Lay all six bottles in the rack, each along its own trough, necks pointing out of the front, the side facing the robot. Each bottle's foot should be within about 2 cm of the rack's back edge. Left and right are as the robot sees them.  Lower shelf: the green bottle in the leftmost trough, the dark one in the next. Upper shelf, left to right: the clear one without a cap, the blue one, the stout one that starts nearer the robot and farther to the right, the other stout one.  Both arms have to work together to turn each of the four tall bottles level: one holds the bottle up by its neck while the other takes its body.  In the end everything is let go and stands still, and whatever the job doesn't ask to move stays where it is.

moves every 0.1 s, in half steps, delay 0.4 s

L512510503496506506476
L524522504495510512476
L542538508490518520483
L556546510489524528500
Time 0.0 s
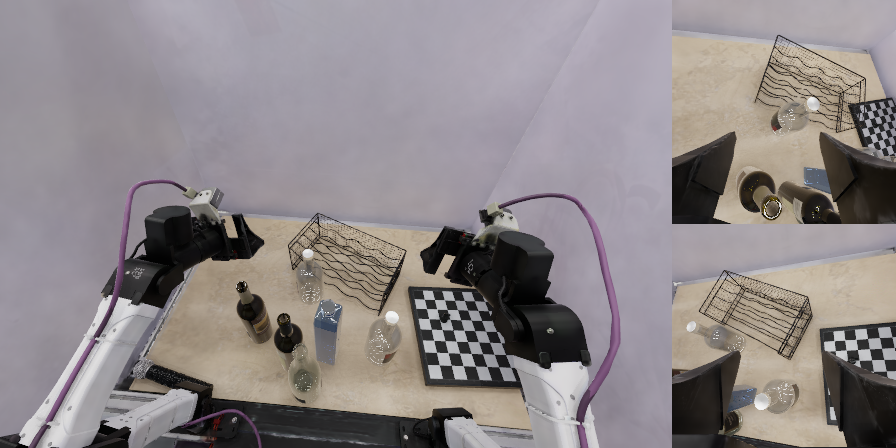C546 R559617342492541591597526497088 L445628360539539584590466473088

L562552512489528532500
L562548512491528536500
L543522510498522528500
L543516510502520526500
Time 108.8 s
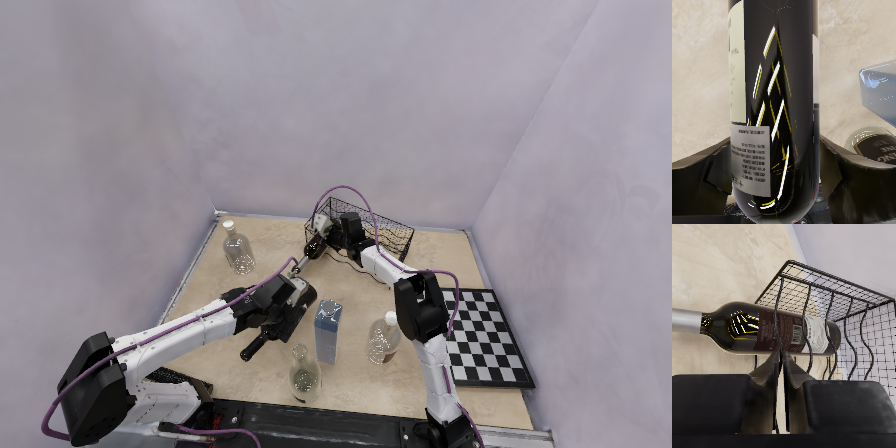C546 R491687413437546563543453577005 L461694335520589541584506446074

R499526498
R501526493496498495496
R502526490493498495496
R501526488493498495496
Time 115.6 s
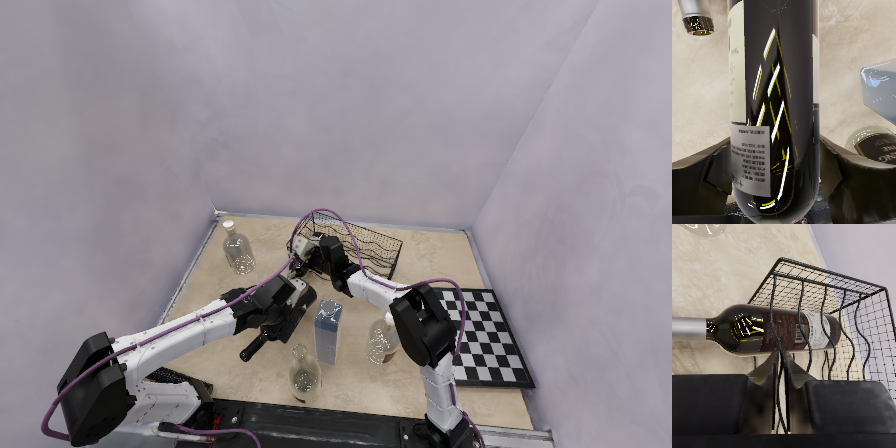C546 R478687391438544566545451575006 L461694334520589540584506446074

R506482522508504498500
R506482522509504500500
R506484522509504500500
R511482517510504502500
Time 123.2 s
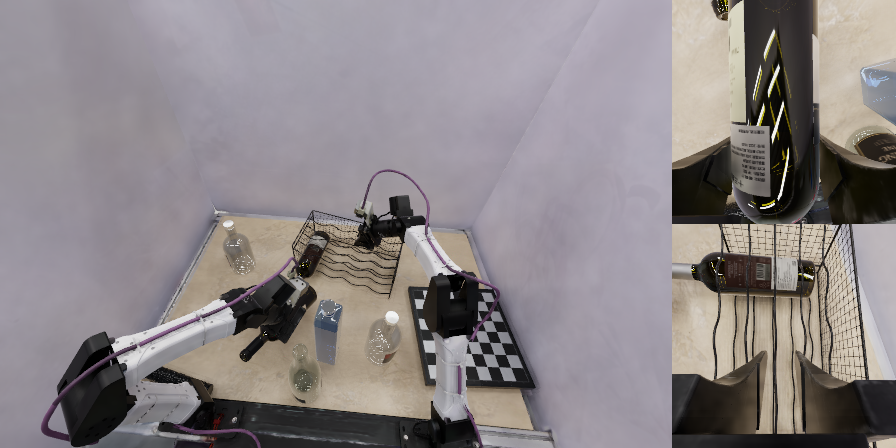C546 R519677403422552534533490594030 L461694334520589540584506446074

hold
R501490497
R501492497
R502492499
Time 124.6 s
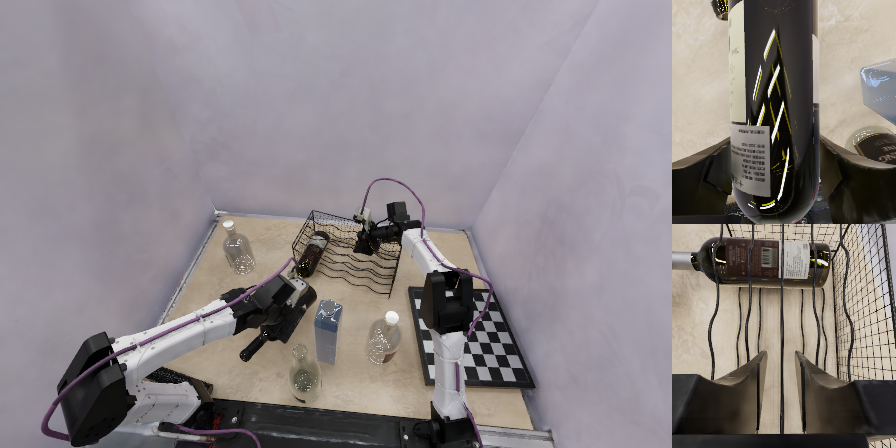C546 R518685402421554528532497595030 L461694334520589540584506446074

R477518516
R469526519
R463534520
R463542520
R466546521
R475542521
R480534523
R484526521503504496500
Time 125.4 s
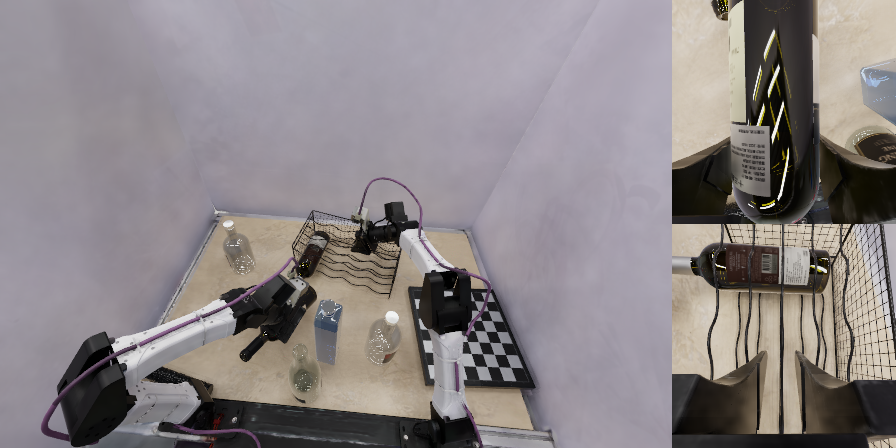C546 R516686402420553529531496595030 L461694334520589541584506446074

R487520520
R488520517503504496469
R491522513501504497469
R491522513501504497481
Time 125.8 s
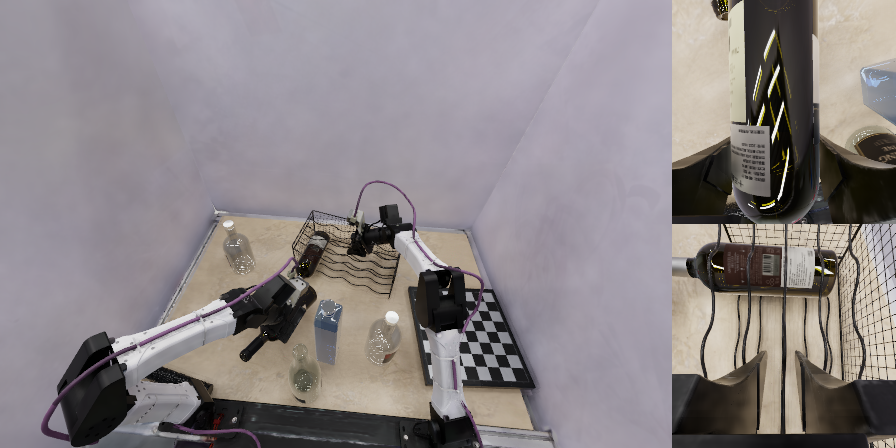C546 R513689403420553528531497595030 L461694334520589541584506446074

R489524510
R489522510
R491522509
R491522509
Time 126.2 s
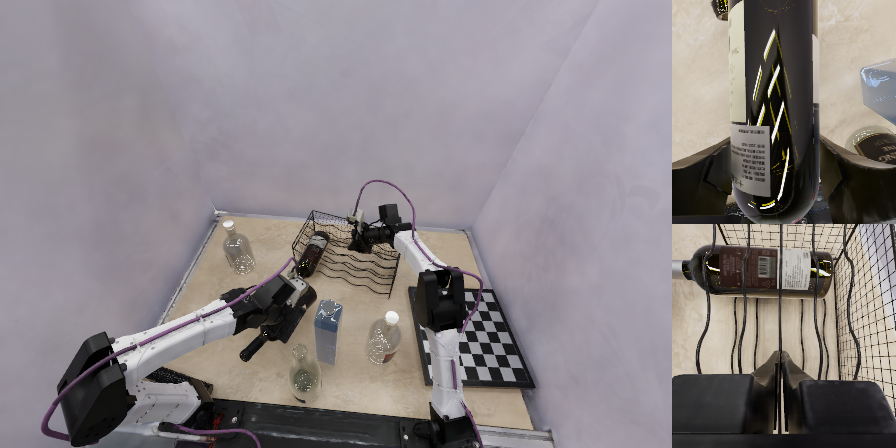C546 R513689404420553529532497595003 L461694334520589541584506446074

R494522505
R496522502
R499522498
R501522497
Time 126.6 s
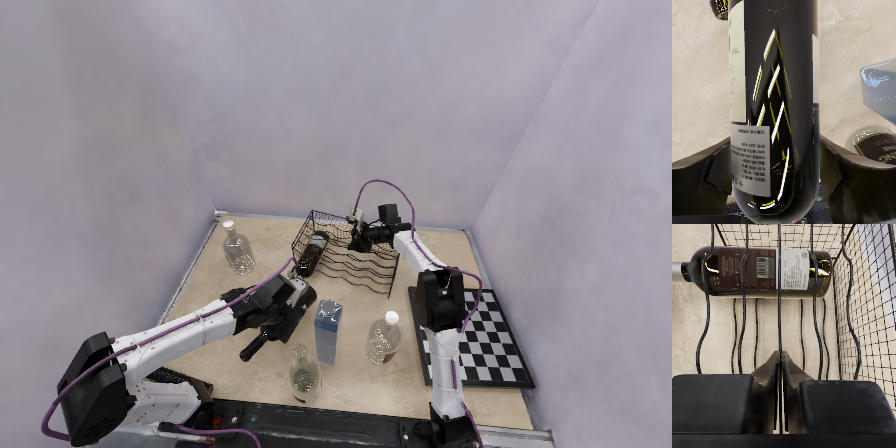C546 R512689405420553530533496594003 L461694334520589541584506446074

R501522497
R502518495
R501516493
R499516489496504497497
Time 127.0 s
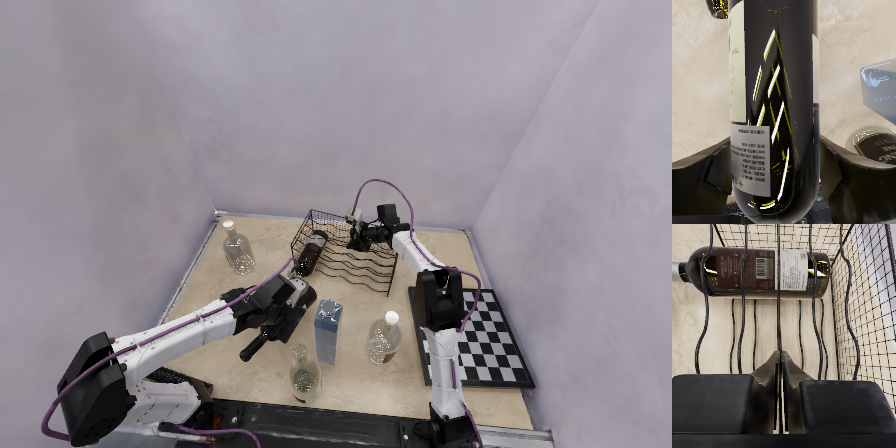C546 R511689406420552531533495594003 L461694334520589541584506446074

R499516485496506497497
R496516478496510497497
R496516469494512496497
R494518461489516496497
R491520455485518496497
R491520449481520498497
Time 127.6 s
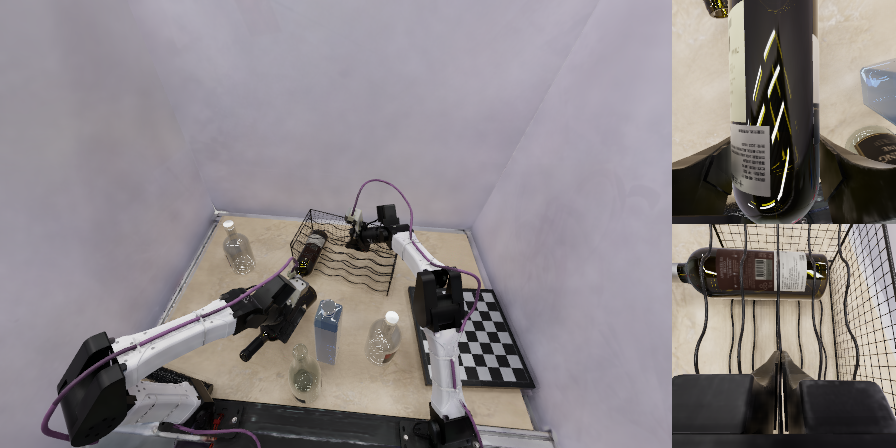C546 R511689406420551532533493594003 L461694334520589541584506446074

R492522442477520498497
R496522446473516500497
R500522446471516501497
R501522444470516502497
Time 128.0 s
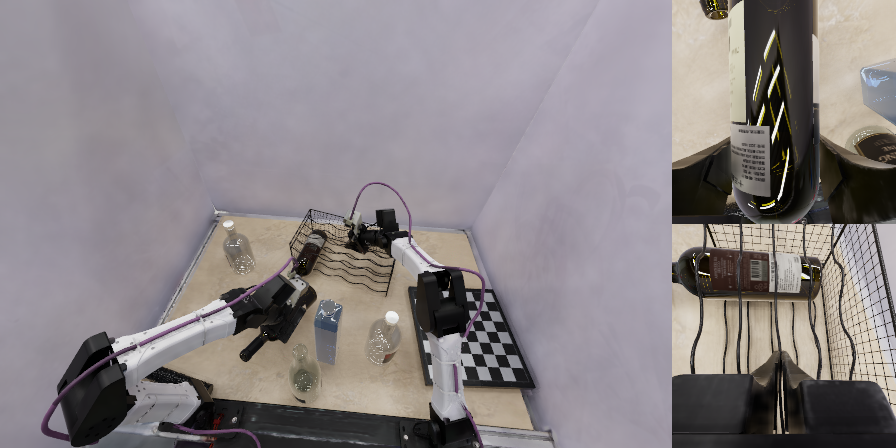C546 R510689406422549540538485592003 L461694334520589541584506446074

R502522441470516502497
R501522439470516502497
R502522437468516502497
R505522437468514502497
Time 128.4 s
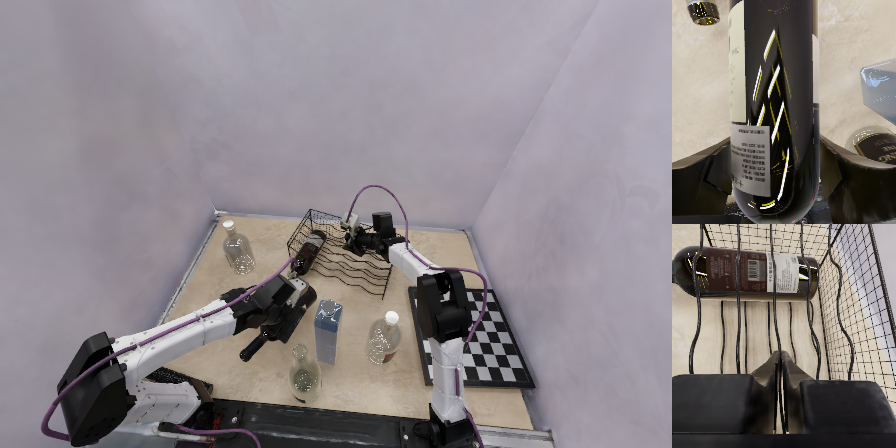C546 R508689405425548545543483589004 L461694334520589541584506446074

R506522439467512501497
R509522445467510501497
R509522446467508501497
R509522446467506501497
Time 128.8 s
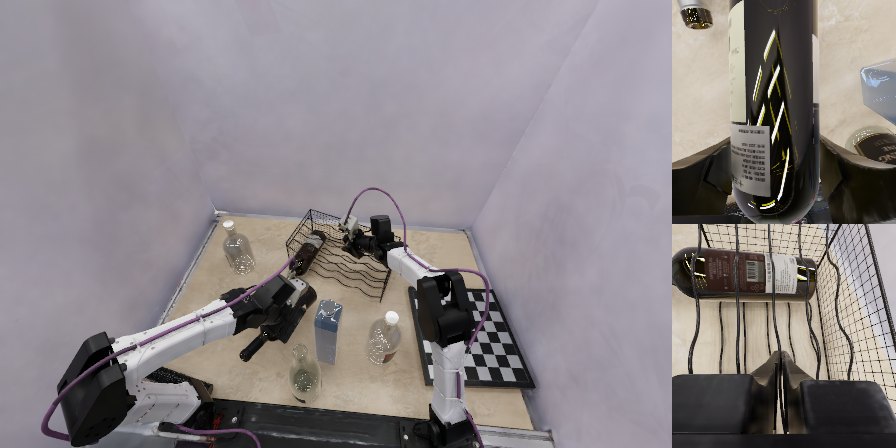C546 R507689403427547549546482587004 L461694334520589541584506446074

R509522446467506501497
R509520451468506502497
R510520457470504502497
R509520464476502501497
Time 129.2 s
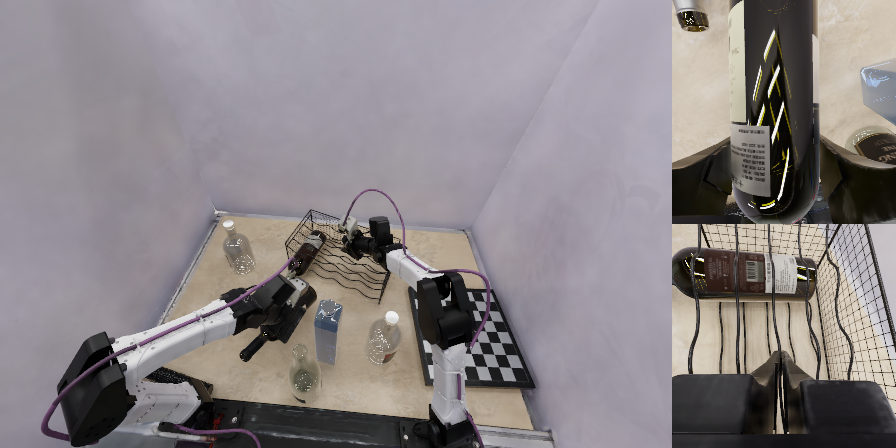C546 R507689402428547551549482586004 L461694334520589541584506446074

R509518473479500499497
R509518478484500499497
R509518482488500497497
R509518487489498496497
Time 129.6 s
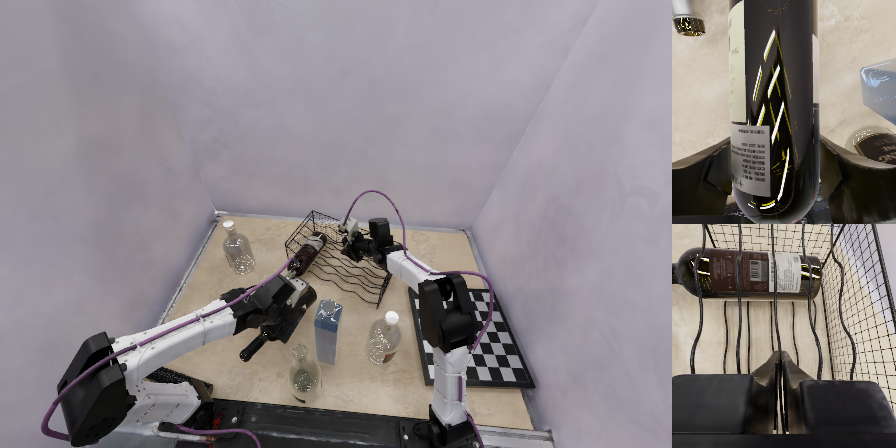C546 R507689399428549550551488585003 L461694334520589541584506446074

R508518489492498497497
R507518492494498496497
R506516495494498496497
R505516493496498495497
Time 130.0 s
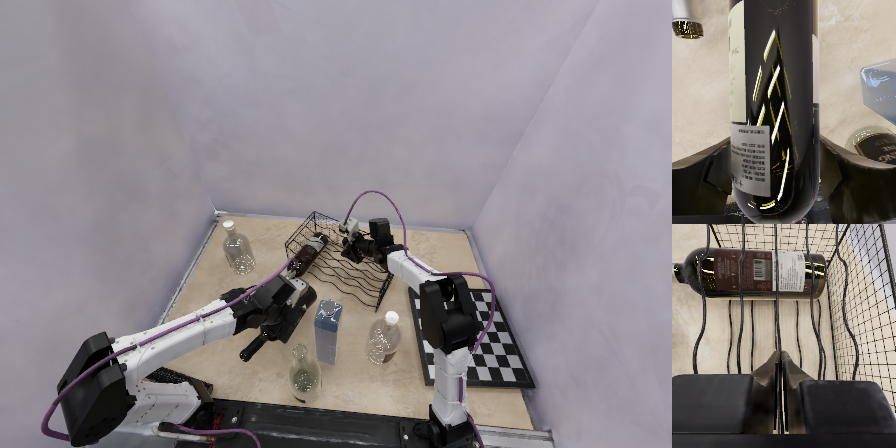C546 R507689397428550548552492585003 L461694334520589541584506446074

R504516494
R503516496
R503516496
R505516497
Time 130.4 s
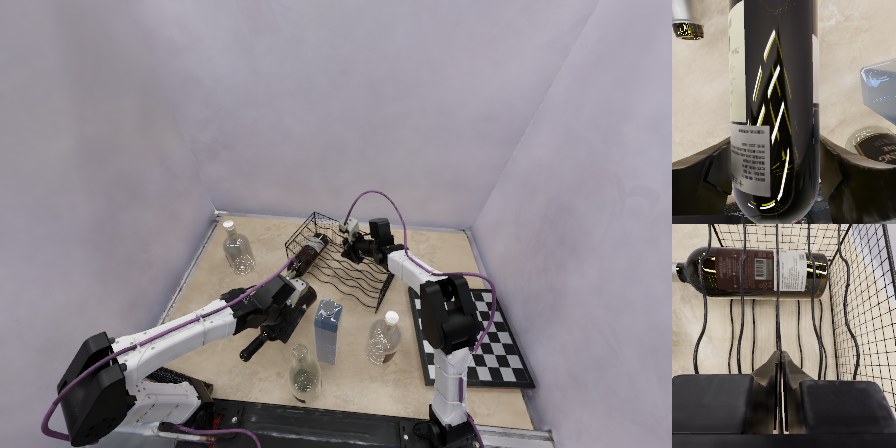C546 R507689397428551547552493585003 L461694334520589541584506446074

R505516497
R505516497
R503516496
R503516496
R503516496
R505506497 L505500502
R507496496 L511500504498498501490
R511492495 L516502514
R514488493 L519504522
R516488492 L526504534
R522488494 L533498544
R521488497508500498497 L539492552505500496490
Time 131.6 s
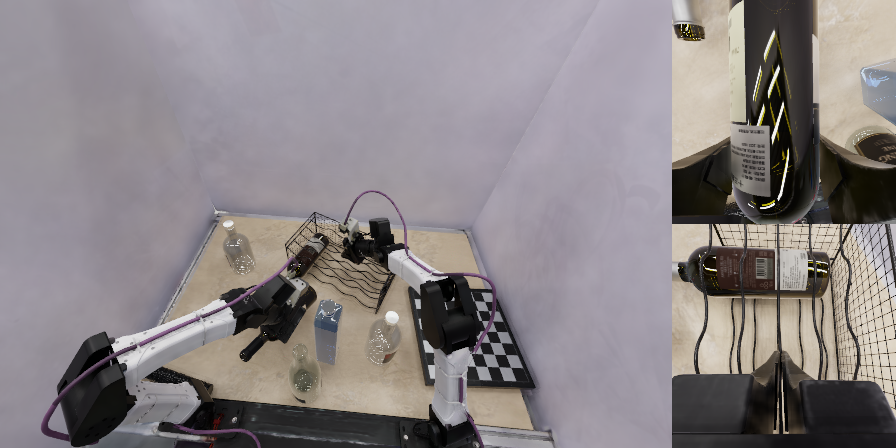C546 R507689396428552546551495586003 L461695334520589540584506446074

R522490500509500500497 L542490558506500495490
R519492506511500499497 L538492559506500495490
R515494513513500498497 L536492556505500496490
R507500519513500498497 L533492553505502496490
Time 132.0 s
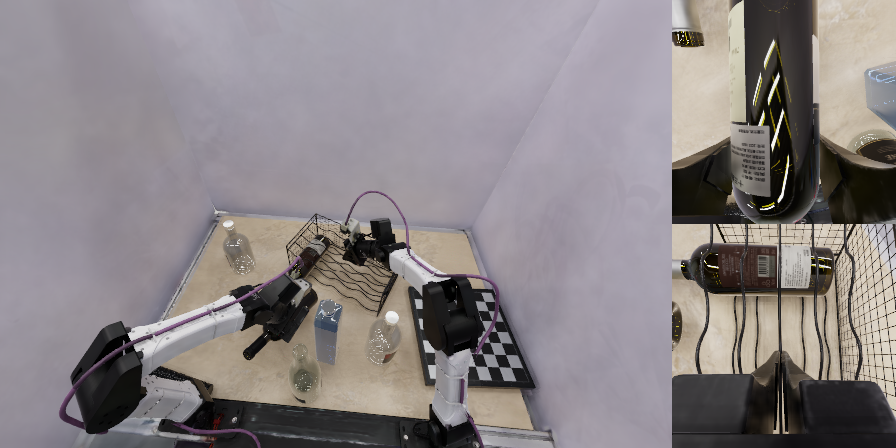C546 R508689393428555543551498586003 L463697336517591537584507446074

R503506521514500497497 L533490549505502496490
R503506521514500497497 L527490538504502494490
R502510523514500497497 L527490536504502494490
R500512522514500497497 L525490532504502494490
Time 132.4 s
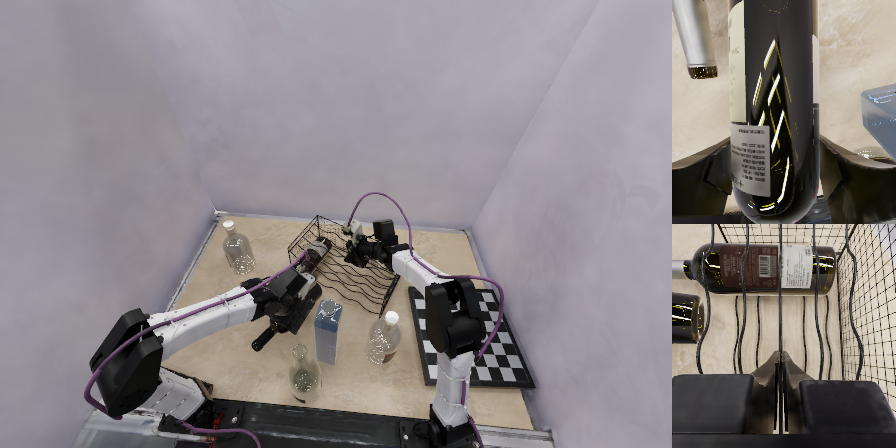C546 R510689392428555542551500586003 L466698341516591538584507447074

R499514525514500497497 L525490532504502494490
R499514525514500497497 L527492532504504494490
R501514524514500497497 L527490533504504494490
R501514524514500497497 L526490530502504495490
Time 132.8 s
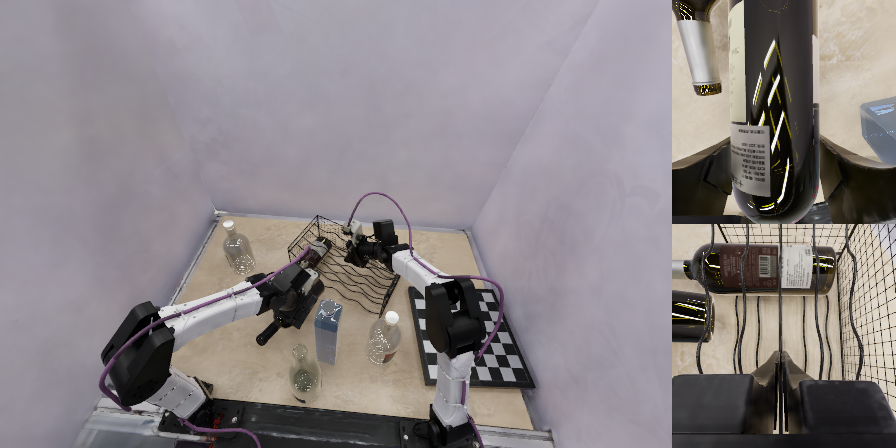C546 R510689392428555542551500586003 L468698345516591539584507447074

R501514524514500497497 L526490530502502495490
R501514524513502498497 L525490528504502494490
R502512526513502498497 L521490525502502495490
R503514525514502497497 L519490522502502495490
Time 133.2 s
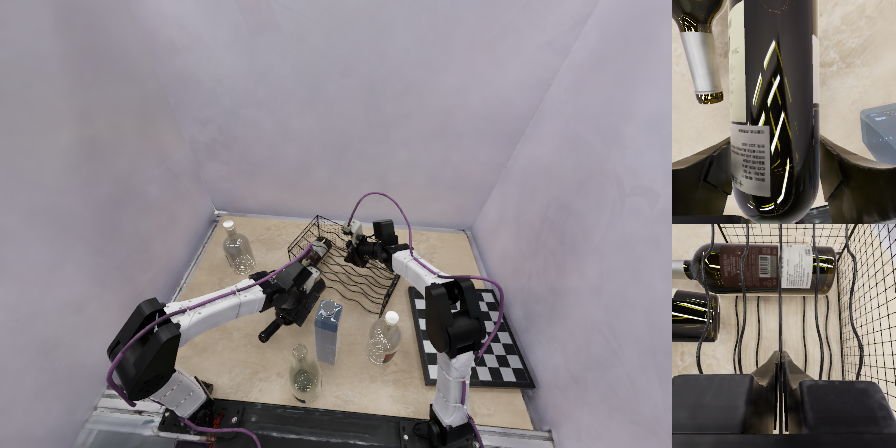C546 R510689392428555542550500586003 L469699347516591539584508447074

R503514525514502497497 L519490520502502495490
R503514525513502496497 L518490518502502495490
R503514525513502496497 L515490517502502495490
R503512525513502496497 L515490517502502495490
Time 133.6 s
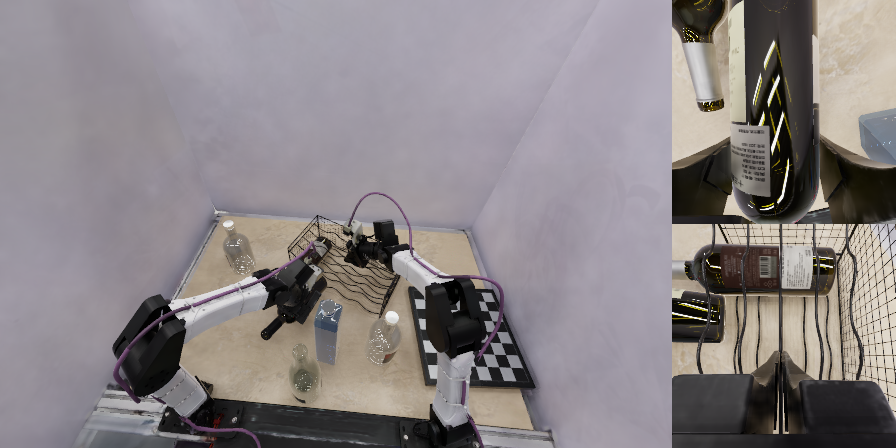C546 R510689392427554542550500586003 L470699349516591539584508447074

R503514525513502496497 L514492515502502495490
R503514525513502496497 L511494508
R503514525513502496497 L506498504
R503512525513502496497
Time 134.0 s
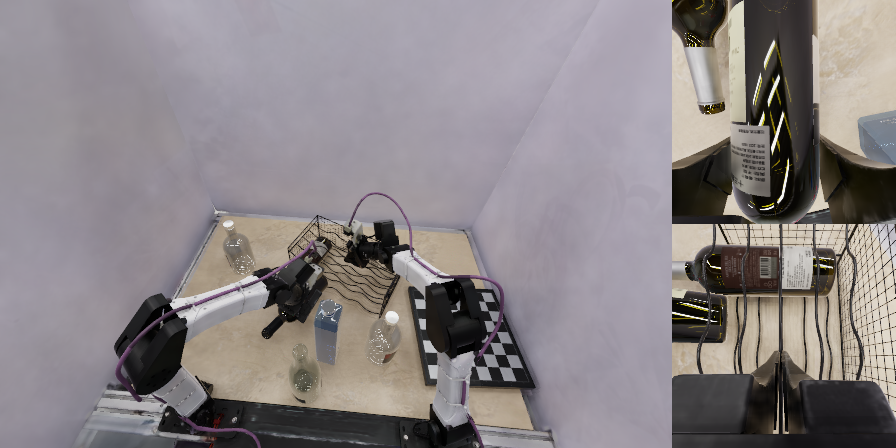C546 R510689392427554542550500586003 L471698350517590539584508447074

R503512525513502496497
R503514525513502496497
R503514525513502496497
R503514525513502496497
